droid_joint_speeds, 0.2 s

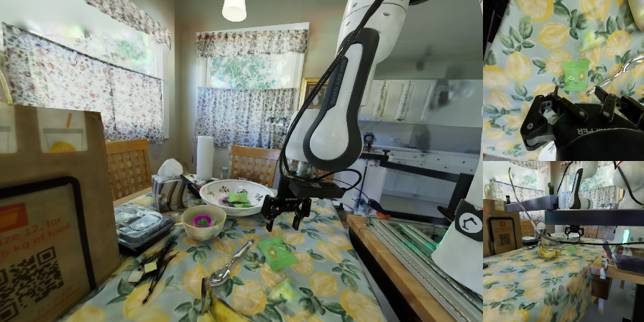R joints -27 20 10 -157 12 180 32, 374 -115 75, 8 3 -100, 88 47 8, 88. Camera 439 352 370, 15 -97 -21, -98 -17 8

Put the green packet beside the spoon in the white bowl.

[-0.04, 0.16, 0.02, 0.04, -0.01, 0.13, 0.02, 0.00]
